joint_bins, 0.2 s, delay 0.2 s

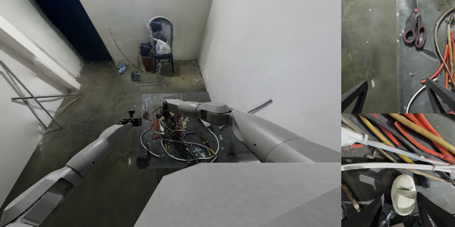R joints -50 -13 89 42 3 -7 51, 602 -21 21, -4 21 -98, 95 30 2, 50. L joints 34 49 -70 -86 80 32 -27, 587 247 125, 47 -10 -88, -23 -97 -2, 89. Torso joints -67. Base. Head -17 63. Camera 176 40 923, 44 -13 -89, -29 -96 0

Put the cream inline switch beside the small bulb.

128 128 128 127 128 128 128 91 128 128 128 128 128 128 128 255 128 128 128 128 128 128
